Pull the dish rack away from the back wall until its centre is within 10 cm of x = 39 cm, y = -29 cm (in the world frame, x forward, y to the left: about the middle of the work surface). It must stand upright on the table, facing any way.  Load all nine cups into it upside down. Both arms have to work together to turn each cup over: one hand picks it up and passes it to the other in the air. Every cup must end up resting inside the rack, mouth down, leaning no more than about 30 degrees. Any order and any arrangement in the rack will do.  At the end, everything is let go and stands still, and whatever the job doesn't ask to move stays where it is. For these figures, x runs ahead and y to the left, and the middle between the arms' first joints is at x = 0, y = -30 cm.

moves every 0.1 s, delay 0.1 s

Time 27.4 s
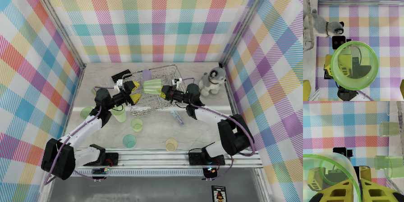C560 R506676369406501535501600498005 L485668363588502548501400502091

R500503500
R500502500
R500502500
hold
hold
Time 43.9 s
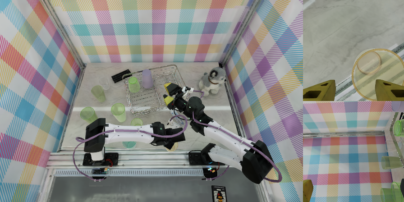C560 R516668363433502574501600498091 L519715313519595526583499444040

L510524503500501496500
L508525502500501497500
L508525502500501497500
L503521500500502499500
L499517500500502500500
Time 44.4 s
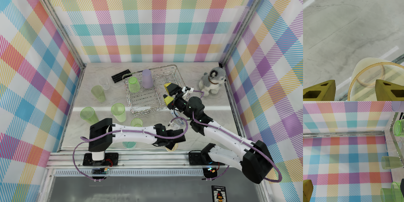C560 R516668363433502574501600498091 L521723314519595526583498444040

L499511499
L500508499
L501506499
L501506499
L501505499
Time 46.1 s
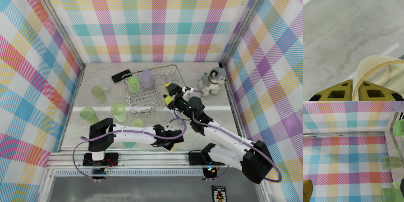C560 R516668363433502574501600498091 L519724313521595523583495445005

L477410499481478461495
L466419509480480462495
L461430516481483464495
L462437525484488465495
L465439529486492464495
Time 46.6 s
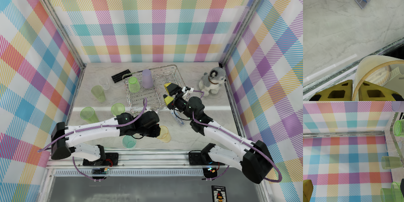C560 R516668363433502574501600498091 L504698319553583517584452474005

L474436540491495458495
L481433549496497454495
L492435557502499450495
L501435562508500447495
L512442556511501449495
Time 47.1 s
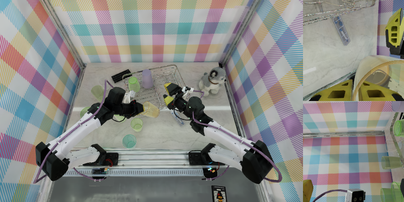C560 R516668363433502574501600498091 L488684344579556526557418501005

L519448552512501451495
L523455542511500458495
L522458538511498462495
L518464527508499470495
L513471515505500478495
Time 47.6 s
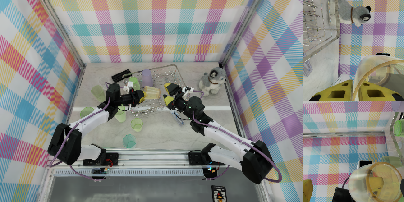C560 R516668363433502574501600498091 L495685367592517535515401507005

L508467504506502484495
L505466499507502489495
L503471497507502492495
L503476496506502494495
L503478496506502494495
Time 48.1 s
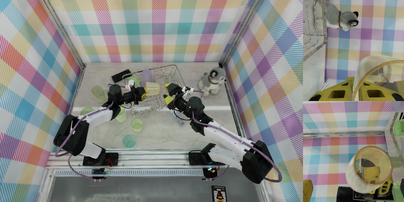C560 R516668363433502574501600498091 L496682370593508536506400507005

L503479496506502495495
L502481496506502496495
L501485496504502497495
L501488496503502498495
L501491497502502499495
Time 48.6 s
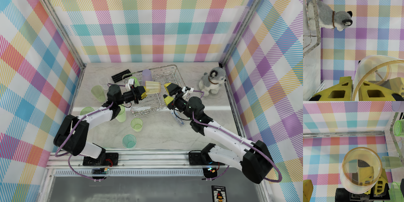C560 R516668363433502574501600498091 L497679369593504536503400504005

L501492498
L500493499
L500493500
L500494500
L500496501
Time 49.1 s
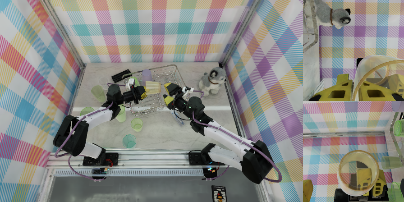C560 R516668363433502574501600498091 L497677369594503535502400503005

L500498501
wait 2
L500503501
L500502500
L500502500
L500503501
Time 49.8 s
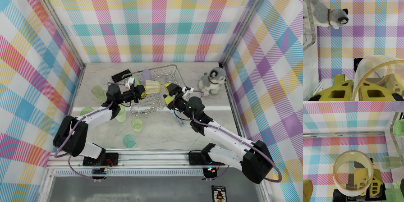C560 R516668363433502574501600498091 L497676369594502535502400502005

L500502501
hold
hold
R501500501500501500500 L506501497
R502500502500503500500 L512501494
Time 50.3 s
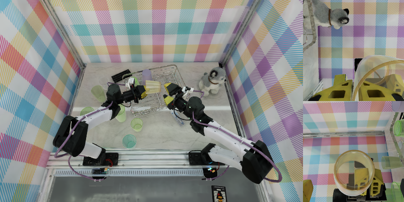C560 R516668363433502574501600498091 L497677369594503534502400503005

R501500501500502500500 L520501487501502500495
R499500500 L523501484501503500495
L519501486501503500495
L514501489501502500495
L507501495
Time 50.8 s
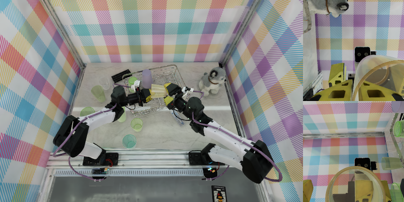C560 R515668363434502575501600498091 L505677362596503527502400503005

L503501500
L501501502
L500501503
R500500500500499500460 L500501503
R500500500500499500460 L500501503
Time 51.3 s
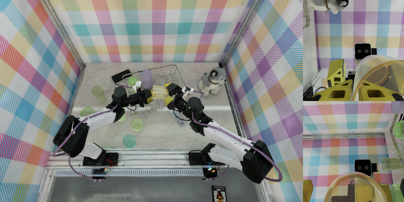C560 R516668363434502575501600498082 L506677361597503526502400503005

R500500500500499500460 L500501502
R500501500500499499460
R500501500500499499460
R500501500500500499460
hold
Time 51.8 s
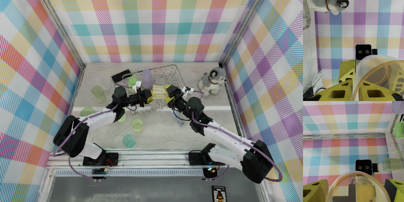C560 R516668363435502576500600498058 L506677361596503526502400503005

hold
hold
hold
L500501501500499500527
L500501501500499500527
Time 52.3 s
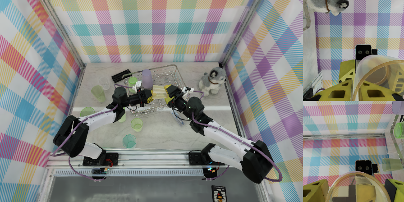C560 R516668363435502576500600498058 L506677361596503527502400502008

L499501500500500500520
L499503497
L500504496498503500500
L500504496498503500500
L492506491497506501500
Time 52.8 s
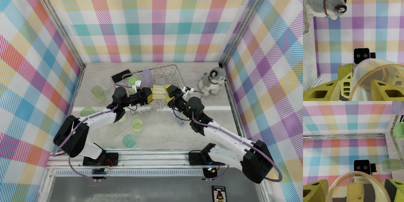C560 R516668363435502576501600498058 L506676362595501530501400500031

L484510487495508502500
L467516488492505505500
L453519493491500508500
R503511509497502493490 L455535485489495522500
R506523519495504485490 L463553474488492536500
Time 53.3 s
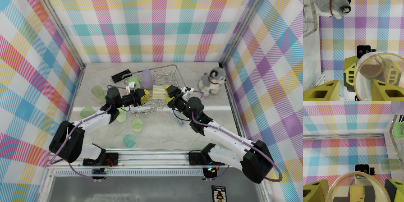C560 R516668363435503576502600498058 L495678361595506531505400503031

R513532537494509474490 L474562464489493545509
R520541552493513466490 L477566464491494550509
R526546562492514458490 L478562468494496553505
R531547566492514453490 L476556470497498553500
R534547567492513450490 L474549470499500553500
